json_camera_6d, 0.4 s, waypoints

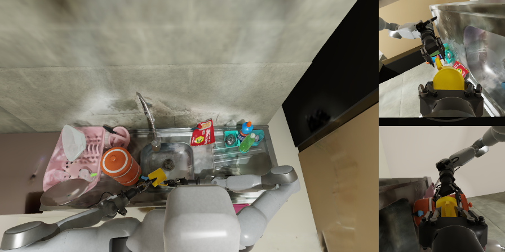R -133 323 1059, -100 -4 -2, 4 -59 -81, 37. L -198 299 1072, 80 -45 40, -35 20 92, 77. Camera 1378, 1 -47 -88
{"right": {"position": [-0.133, 0.323, 1.059], "rotation": [-0.023, 0.806, -0.591, 0.044, -0.590, -0.807], "gripper": 0.037}, "left": {"position": [-0.198, 0.299, 1.072], "rotation": [0.493, 0.870, -0.005, -0.345, 0.201, 0.917], "gripper": 0.077}}

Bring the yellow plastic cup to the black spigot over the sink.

{"right": {"position": [-0.137, 0.323, 1.059], "rotation": [-0.021, 0.808, -0.589, 0.045, -0.588, -0.808], "gripper": 0.002}, "left": {"position": [-0.199, 0.299, 1.072], "rotation": [0.493, 0.870, -0.007, -0.343, 0.202, 0.917], "gripper": 0.066}}
